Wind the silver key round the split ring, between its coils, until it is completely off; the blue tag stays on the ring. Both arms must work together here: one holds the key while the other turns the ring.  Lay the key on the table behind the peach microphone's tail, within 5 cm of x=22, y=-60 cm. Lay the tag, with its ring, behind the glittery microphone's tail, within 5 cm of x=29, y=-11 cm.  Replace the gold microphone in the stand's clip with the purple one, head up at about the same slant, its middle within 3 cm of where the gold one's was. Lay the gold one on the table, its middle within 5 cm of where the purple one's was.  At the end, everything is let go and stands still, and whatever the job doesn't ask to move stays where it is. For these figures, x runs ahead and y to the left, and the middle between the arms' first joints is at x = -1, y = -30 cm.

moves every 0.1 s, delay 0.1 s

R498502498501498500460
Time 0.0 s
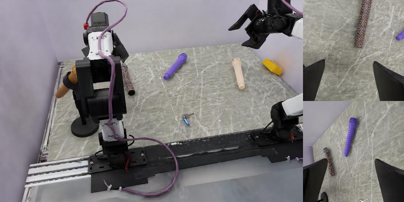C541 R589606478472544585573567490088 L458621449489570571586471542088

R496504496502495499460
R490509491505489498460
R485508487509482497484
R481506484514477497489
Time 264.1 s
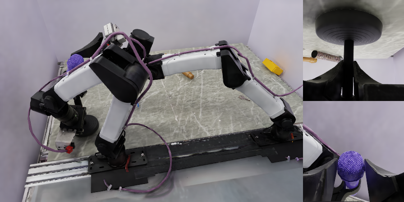C541 R441589401414468461478454586049 L431659410504586550400501508017

R505518498506500507490 L503501499
R503517499506500505490 L503501500
R503518499507501503490 L503501500
R503519499507501503490 L502501500
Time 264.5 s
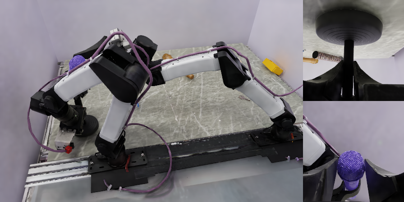C541 R442590400417461460482451585050 L431659410504586550400500509017

R502519499507501502490
R500518500506501500490
R498518501505501498490
R497517501505501497490
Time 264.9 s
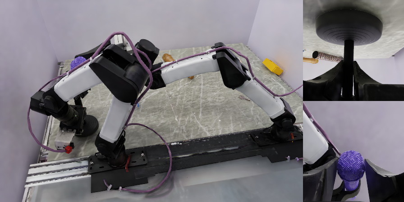C541 R444591400419458459485448584050 L431659410504586550400500509017

R497517502505501497490
R497517502505501497490
R497516501504501497490
R496516502503501497490
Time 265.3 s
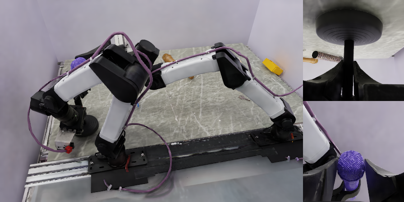C541 R444591399419458458485446583050 L431659410504586550400500509017

R496514504502502496490
R496513505500502496490
R496513505500502496490
R496510506499501496490
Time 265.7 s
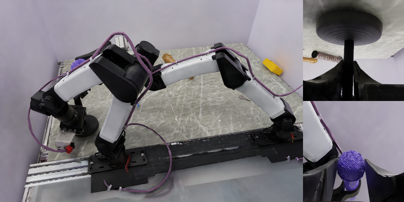C541 R444592398420458457485443581049 L431659410504586550400501508017

R496510506499501496490
R496509506498501496490
R496509505498501496490
R497509505498501496490
R497508505498501496490
R497508505498501496490
R497508505498501497490
R497508505498501497490
R497508505498501497490
R497508505498501497490
R497508505498501497490
R497508504498501497490
R497508504498501497490
R497508505498501497490
R496506505500498494490
R495505504502495492490
R495505505497501495490
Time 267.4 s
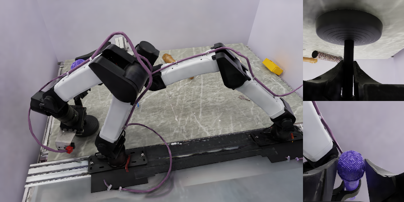C541 R444592398420460456485443581049 L431659410505587550400501508017

R496505505491508499490
R497505504495504498490
R497505504500498496490
R498505502499499497490
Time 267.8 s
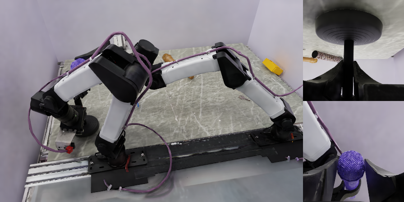C541 R444592399418460458485444581049 L431659410505586550400501508017

R498505502496503499490
R500505501497502501490
R500505501498501500490
R500504501
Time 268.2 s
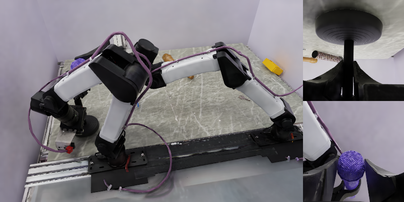C541 R444592399418461457484444581049 L431659410505586550400501508017

R500504501
R500504501
R500504501
R500504500
R499504500
R499504501
R499504501
R499504501
R499504500
R499504501
R500504501
R500504501
R498505501501497498490
R495507502503494496490
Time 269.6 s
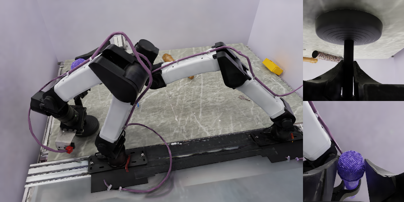C541 R444592399419461457485444581049 L431659410505586550400501508017

R494508503498500499490
R493509505493507503490
R493512505497502501490
R492514504502495498460
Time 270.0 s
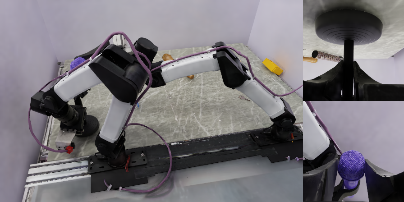C541 R443592400418462457484444581047 L431659410505586550400501508016

R492514503499499499460
R492515504493506502460
R494515503497502500490
R494514503501497497490
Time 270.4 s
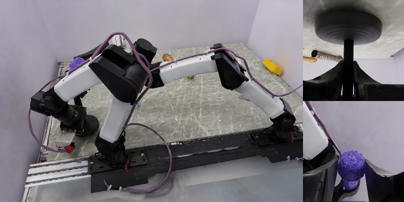C541 R442592400419460457485443581047 L431659410505586551400501508017

R495513502500497497490
R495513501498500498490
R496513502498501499490
R496513502
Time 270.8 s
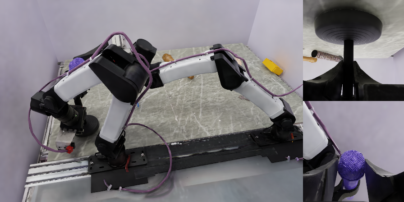C541 R442592400419461456484443581047 L431659410505586551400501508017

R496513502498501499490
R496513502498501499490
R496513502498501498490
R496512502498501498490
R496512502498501498490
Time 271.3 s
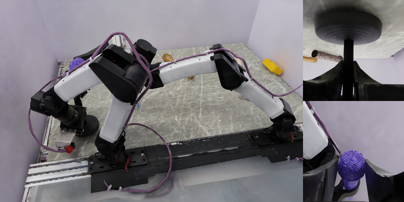C541 R442593400419461456484443581047 L431659410505586551400501508017

R496512502498501498490
R496512502498501498490
R496512502498501498490
R496512502498501498490
R496512502
R496512502
R497510501
R499509500
R501507499
R503505498498501498490
R504503497498501497490
R505500496498500497490
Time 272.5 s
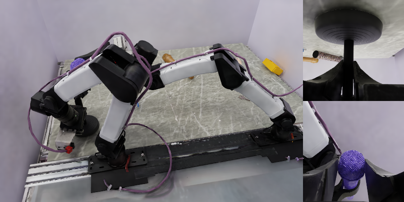C541 R443593400419460457486443581047 L431659410505586550400500510017

R505499495498500497490
R505497494498499498490
R504497493498499498490 L498500500
R503497493498498499490 L498500500
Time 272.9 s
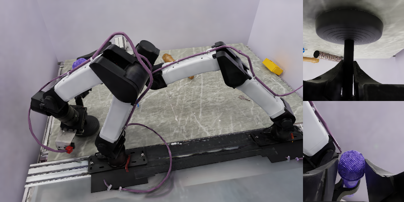C541 R444593401418461459487443581047 L432659410505586550400501510017

R503497493498498499490 L498500500
R502497493498497499490 L498500500
R502497493498497499490
R502497492498497499490
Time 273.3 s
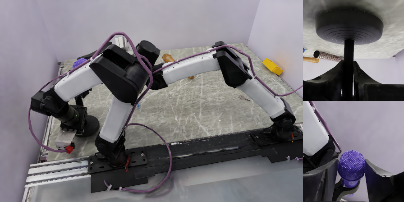C541 R444593401417461459487443581047 L432659410506586550400501510017

R502496492498497499490
R502496493498497499490
R502497493498498499490
R502497493498498499490
R502497494498498499490
R502497493498497499490
R501497493499497499490
R501496493499497499490
R501497493499497499490
R501497493499497499490 L498500500
R501497493499497499490 L498500501
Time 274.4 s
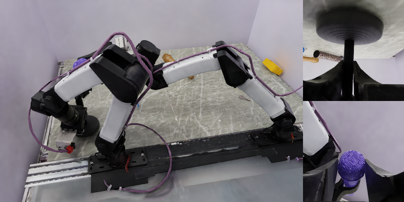C541 R445593401417461460487444582047 L432659410506586550400501509017

R501497494
R501497495
R501497496 L498500500
R502497496
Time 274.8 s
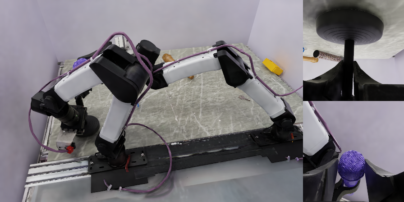C541 R445593401417462460486444582047 L432659410506586550400502509017

R501497496
R501497497
R501497497
R501497498
R501497498
R501497498
R501497498
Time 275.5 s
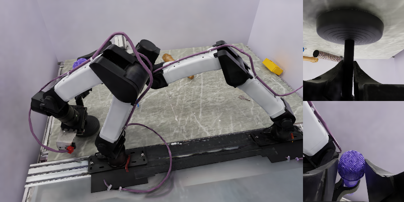C541 R444593401417462460486445582047 L432659410506586550400502508017

R502497498
R502498498
R502498498
R502498498
R502498498
R501498498500499501526
R501498498500499501526
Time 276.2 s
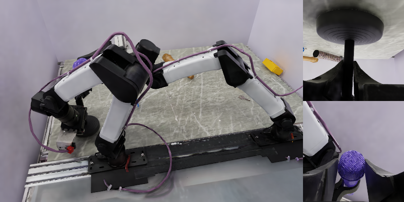C541 R444593401417462460485445582047 L432659410506586550400502508017

R501498498500500501524
R501493505502504505500
R500492506503506506500
R500493506503506505500
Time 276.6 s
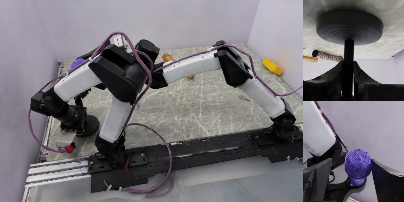C541 R445595399418464456478448583072 L431659410506586550400502508017

R500494506503505505500
R500493506502505504500
R500493506501505504500
R504495508501504503500
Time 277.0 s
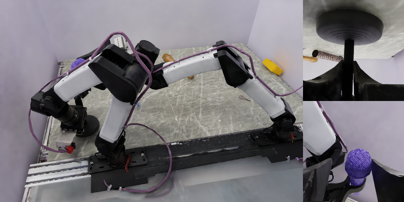C541 R445595399418464456480446582072 L431659410506586550400502508017

R508497510500503503500
R517501512
R524503513
R529504515
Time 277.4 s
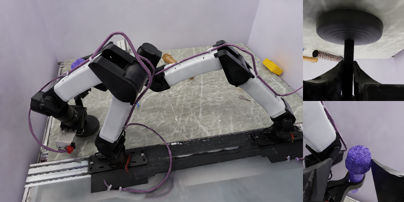C541 R447597400417463459484445582072 L431659410506586550400502508017

R529501515
R528489512500498505500
R530464504502496512500
R528442496503495517500
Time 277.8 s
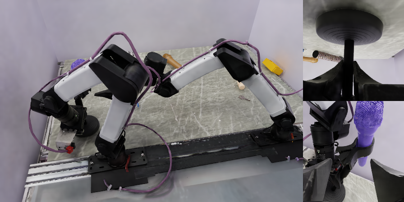C541 R452615407410475464480451585072 L431659410505586550400501508017

R527434494504494519500
R525439494504494518500
R524448496503494516500
R522455496503494514500
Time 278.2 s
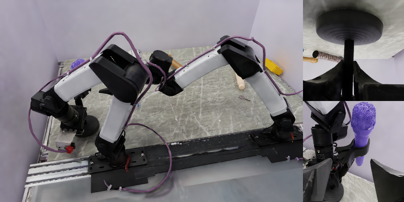C541 R456611407411472464482450584072 L431659410505586550400501508017

R522456496503494514500
R522454494503493514500
R520450493504493515500
R517448492504494515500
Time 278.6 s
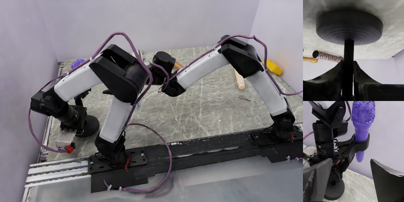C541 R459613409411472464482450585072 L431659410505586550400501508017

R515449492504494515500
R514451491504494514500
R514453491504494514500
R514453491504494513500
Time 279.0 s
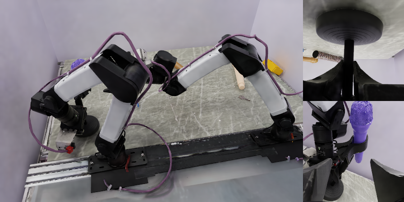C541 R459611409411471464482450585072 L431659410505586550400501508017

R513456492503495513500
R510465495502496511500
R505480497502498507500
R500494499
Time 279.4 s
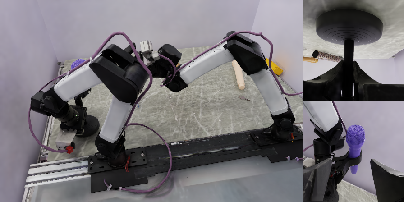C541 R463600407417463459484446582072 L431659410505586550400501508017

R497501501
R497502501
R497502502
R497504502
